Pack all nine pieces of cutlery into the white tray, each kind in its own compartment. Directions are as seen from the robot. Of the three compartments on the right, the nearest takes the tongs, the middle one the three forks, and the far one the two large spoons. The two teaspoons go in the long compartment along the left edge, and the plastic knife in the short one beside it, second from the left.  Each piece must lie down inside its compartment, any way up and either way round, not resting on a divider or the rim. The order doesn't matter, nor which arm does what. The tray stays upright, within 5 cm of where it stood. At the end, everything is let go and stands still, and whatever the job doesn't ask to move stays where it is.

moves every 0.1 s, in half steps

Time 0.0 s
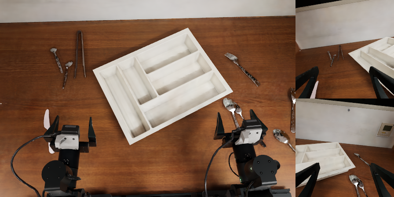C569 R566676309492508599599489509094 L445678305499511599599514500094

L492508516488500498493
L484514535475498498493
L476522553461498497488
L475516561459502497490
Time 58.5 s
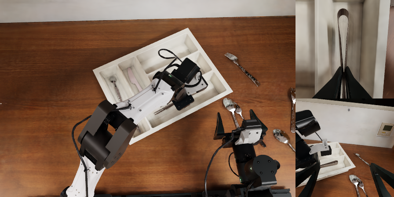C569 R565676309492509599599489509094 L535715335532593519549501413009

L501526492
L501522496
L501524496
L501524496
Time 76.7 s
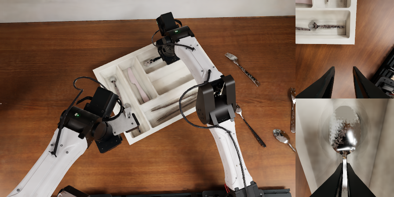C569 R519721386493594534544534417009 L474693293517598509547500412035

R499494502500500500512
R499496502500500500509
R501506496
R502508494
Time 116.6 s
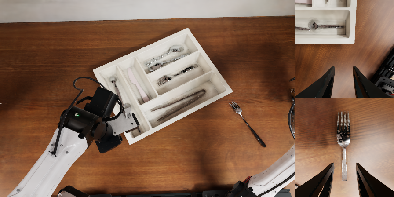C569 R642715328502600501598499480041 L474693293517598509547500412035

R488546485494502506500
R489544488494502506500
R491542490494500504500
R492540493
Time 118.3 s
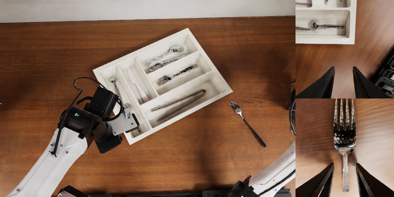C569 R641724327499600498598501480041 L474693293517598509547500412035

hold
hold
R500500500500500500460
R500500500500500500460
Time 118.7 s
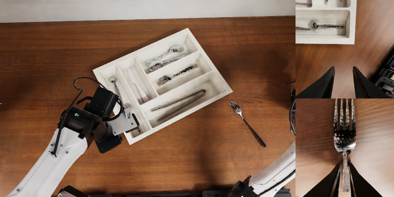C569 R641724327499600498598501480013 L474693293517598509547500412035

R500500500500500500483
R500500500500500500491
R500500500502500501491
R500500500500500500491
R502468501506500496491
R503438503511500491491
R502406507511502491491
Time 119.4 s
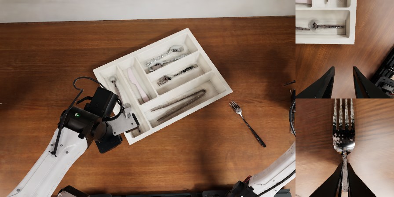C569 R640723327499600498598500479009 L474693293517598509547500412035

R503376516511504491491
R490370524511510491491
R483374539515514488491
R458390538514518490491
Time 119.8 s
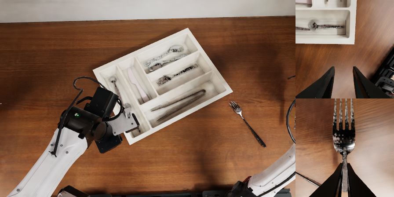C569 R637710327499600498597500475009 L474693293517598509547500412035

R443404538513520492491
R436418533513522494491
R430430527510524495491
R423444523508526496491
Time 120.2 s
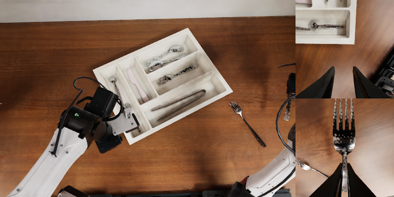C569 R626702333501600502595499468009 L474693293517598509547500412035

R418456519504526499491
R418464517504528501491
R418466517504528501491
R418466517504528499491
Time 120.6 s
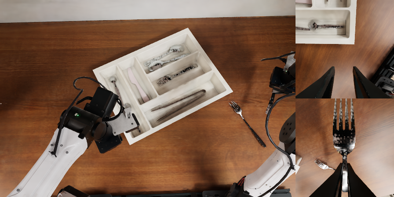C569 R612701337500600500591500458009 L474693293517598509547500412035

R418464519504528499491
R418466519504528499491
R422466520504530499491
R422466520504530499491
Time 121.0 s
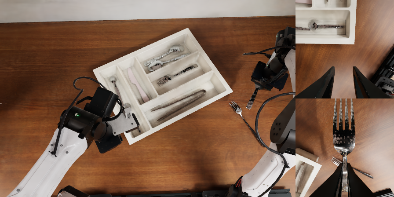C569 R597701341500600499586500449009 L474693293517598509547500412035

R422466524504528501491
R423466527506528500491
R423466533506528500491
R423470535506528500491
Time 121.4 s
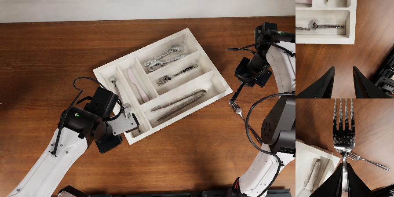C569 R585700343499600498581499441009 L474693293517598509547500412035

R422476537504528499491
R421484533504530499491
R420486530502530501491
R420482530504528501491
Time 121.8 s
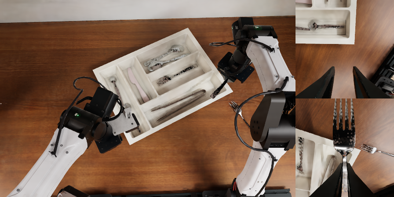C569 R570699347500600498573499432009 L474693293517598509547500412035

R421480535506528500491
R420482532506528500491
R418482531504528501491
R418484529504528501491
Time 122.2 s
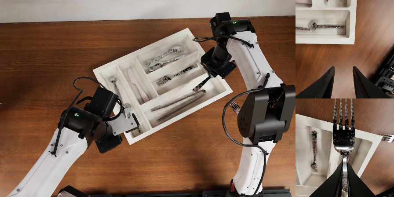C569 R556699351500600498565499424009 L474693293517598508547500412035

R420486532506528502491
R418492529506528502491
R418498529504528501491
R423510527504528501491
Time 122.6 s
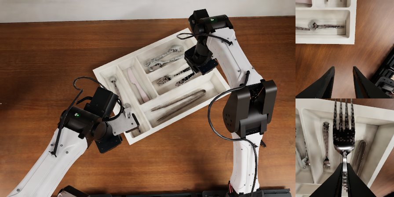C569 R542701355500600499557499418009 L474693293517598508547500412035

R428522526504526501491
R446538518504522501491
R462546513504516501491
R480534508504512499491
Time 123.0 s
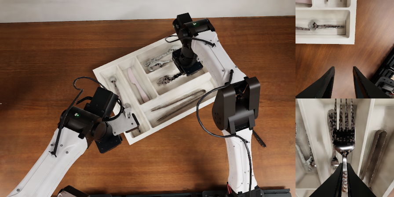C569 R533708358499600501549501413009 L474693293517598508547500412035

R495540496499508497491
R499540497
R501540496
R501534496
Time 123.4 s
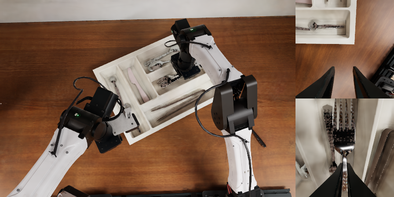C569 R533714358499600500547501412009 L474693293517598508547500412035

R501526496
R503520499
R504518501
R504520501
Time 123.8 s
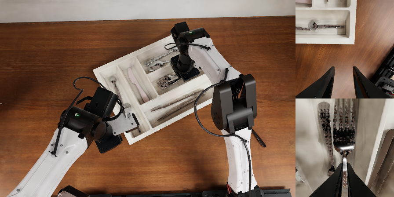C569 R533717358499600500547501412009 L474693293517598508547500412035

R506520502
R508520501
R508516503
R506510500
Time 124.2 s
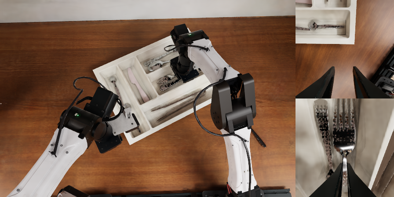C569 R533720358499600500547500412009 L474693293517598508547500412035

R504506501
R504504501
R504502501
R504502501
R504502501
R504502501
hold
